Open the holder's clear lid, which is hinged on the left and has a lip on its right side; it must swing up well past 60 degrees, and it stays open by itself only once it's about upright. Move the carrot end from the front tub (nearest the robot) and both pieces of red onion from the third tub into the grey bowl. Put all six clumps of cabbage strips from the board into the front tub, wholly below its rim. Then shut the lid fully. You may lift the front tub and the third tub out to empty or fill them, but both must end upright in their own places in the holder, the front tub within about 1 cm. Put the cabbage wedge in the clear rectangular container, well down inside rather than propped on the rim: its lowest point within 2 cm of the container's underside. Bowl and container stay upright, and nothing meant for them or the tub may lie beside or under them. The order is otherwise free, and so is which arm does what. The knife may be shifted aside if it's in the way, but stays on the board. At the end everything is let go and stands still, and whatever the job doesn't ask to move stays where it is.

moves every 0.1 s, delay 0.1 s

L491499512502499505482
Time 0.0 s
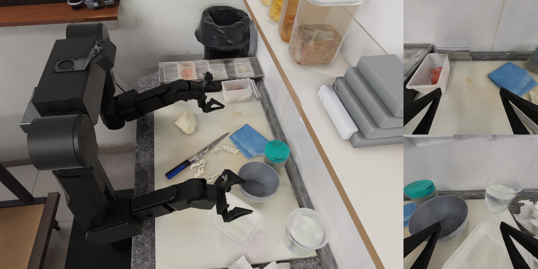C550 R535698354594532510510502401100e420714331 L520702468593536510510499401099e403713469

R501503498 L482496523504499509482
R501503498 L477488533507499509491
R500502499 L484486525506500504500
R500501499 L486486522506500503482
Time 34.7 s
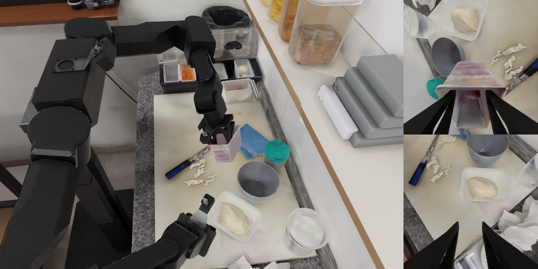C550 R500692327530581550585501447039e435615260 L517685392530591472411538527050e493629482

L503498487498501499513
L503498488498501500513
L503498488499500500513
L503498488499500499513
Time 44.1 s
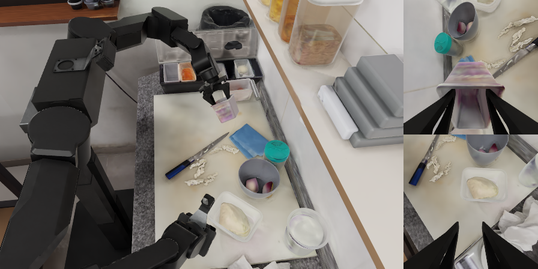C550 R500692327530582550585501447039e435615260 L519682438543578454412547496051e458638524

L498501533506496503513
L493505536507497506513
L493505548509494507513
L498502538507494504513
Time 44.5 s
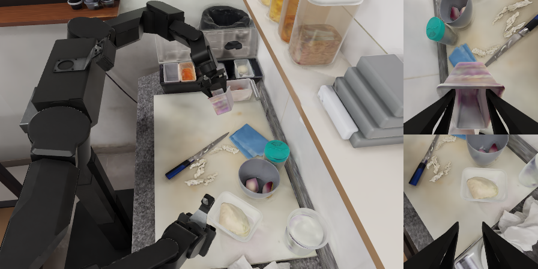C550 R500692327530582550585501447039e435615260 L516683449538584462409541498051e453634528

L497502533506496503513
L492505536507497506513
L492505548509494507513
L498502537506494504513
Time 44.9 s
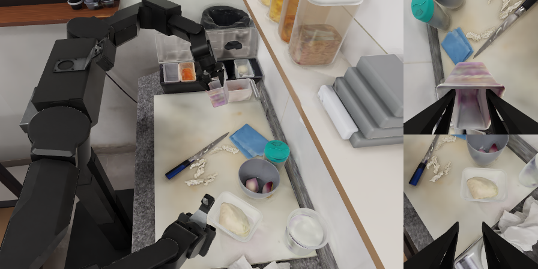C550 R500692327530582550585501447039e435615260 L514684460533590471406534499051e449630530

L497501533506495504513
L492503537508496506513
L492504546509495506513e483495507
L495502536505495504513e485498506
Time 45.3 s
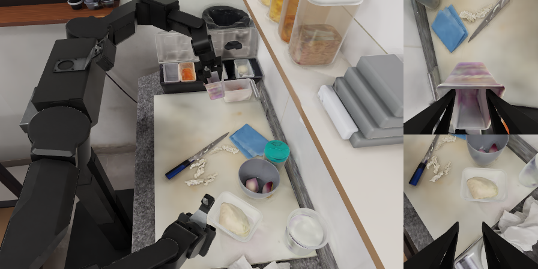C550 R500692327530582550585501447039e435615260 L511685472527594481404527500051e445627532

L496501532504494504513
L491503537507495506513
L491504547509494506513
L494502535505495504513
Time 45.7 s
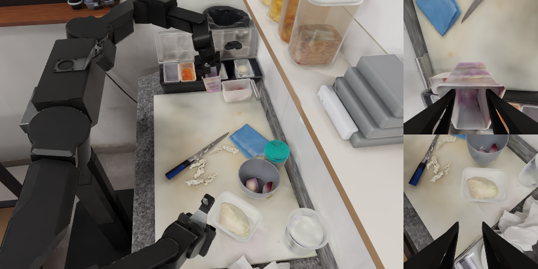C550 R500692327530582550585501447039e435615260 L509687484521597490402521499051e442626533

L494501533505495504513
L490502538507496506513
L489503547509494507513
L492502535506494504513
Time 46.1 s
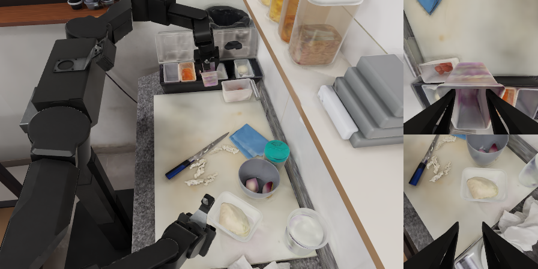C550 R500692327530582550585501447039e435615260 L507688495514599499401514498051e440623534

L493502533505495504513
L490502537507496506513
L491502542508494506513
L491501534506495504513
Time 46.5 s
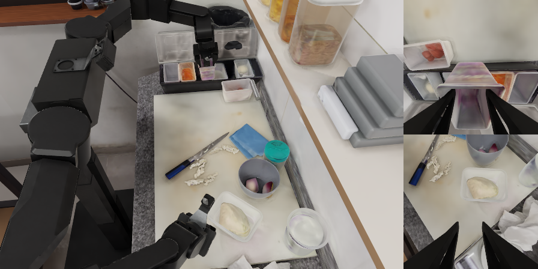C550 R500692327530582550585501447039e435615260 L504689506507599508400507496051e439622534

L492505526504495503513
L492508523503496503513
L492510521503497503513
L492510518503497503513
